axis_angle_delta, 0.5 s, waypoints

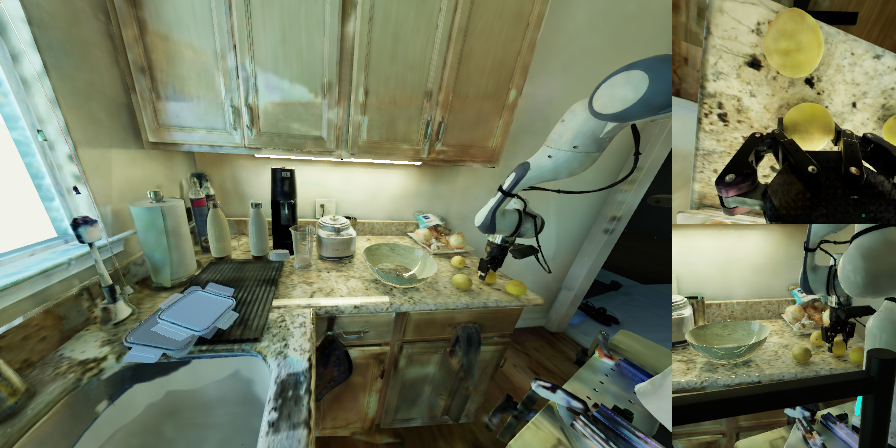R 452 -215 24, 0 0 -100, 0 100 0, 62. Camera 93 692 473, 86 -40 -33, -41 -91 5

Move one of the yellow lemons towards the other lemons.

position: 0.1 0.2 2.6; rotation: -0.08 0.00 -1.00 1.7; gripper: 2.2
